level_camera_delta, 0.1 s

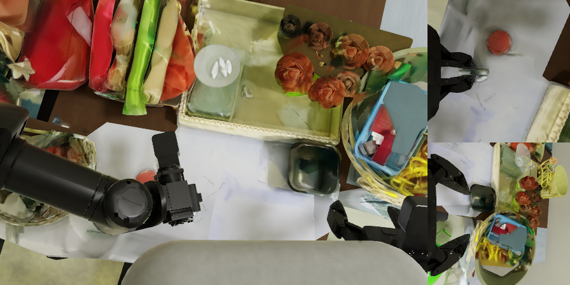R 284 772 36, 6 81 58, 99 1 -11, 92. L -68 940 40, 1 100 0, 98 -1 21, 12. Camera 955, 0 98 20, 100 0 0

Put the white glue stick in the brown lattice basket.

L501494500500500500488
